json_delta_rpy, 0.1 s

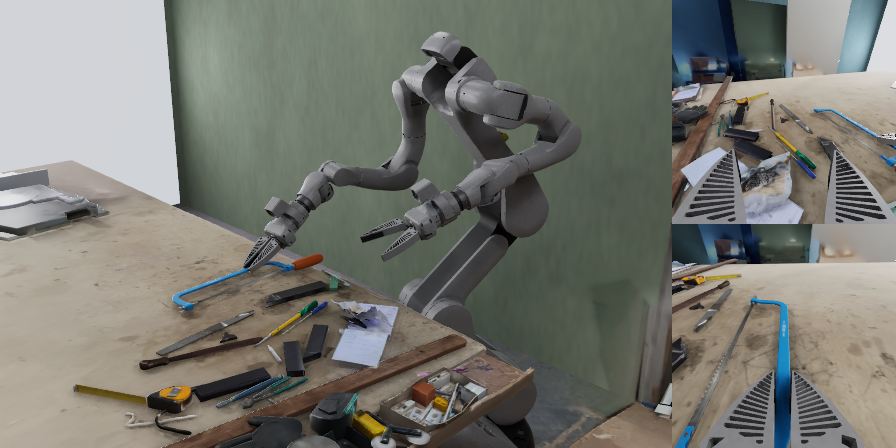R 579 -79 26, 76 35 -55, 41 -91 -1, 19. L 334 268 183, 92 2 -39, 2 -100 0, 119. Camera 974 1751 835, -32 -88 -34, -94 34 0

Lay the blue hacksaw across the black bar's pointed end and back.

{"right": {"position": {"x": 0.1, "y": -0.1, "z": -1.7}, "grip": 0.00}, "left": {"grip": 0.99}}
